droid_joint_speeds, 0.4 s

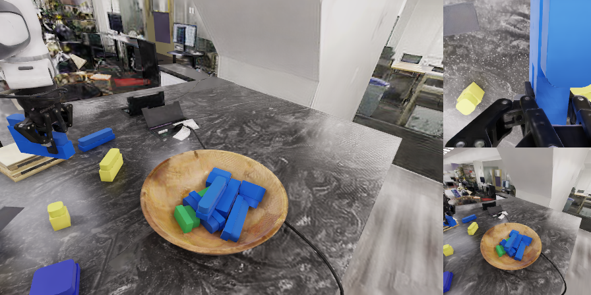R joints 2 7 29 -113 -5 120 101, 507 294 138, 2 0 -100, 93 37 2, 32. Camera 294 -272 460, 76 39 -52, 50 -86 10

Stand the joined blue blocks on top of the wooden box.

[0.15, 0.25, 0.05, 0.31, -0.14, -0.10, -0.22, 1.00]
